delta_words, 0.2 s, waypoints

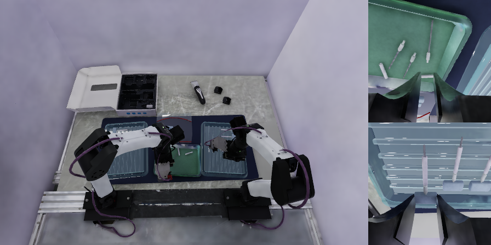R 269 912 363, -15 99 -1, 6 1 100, 31. L -73 911 358, 1 99 -13, -98 -1 -18, 19. Camera 965, 2 86 52, 100 -3 0

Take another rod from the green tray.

R down 5 away 1 tipaway 1 close 31 L left 1 down 6 near 4 tipaway 0 close 5
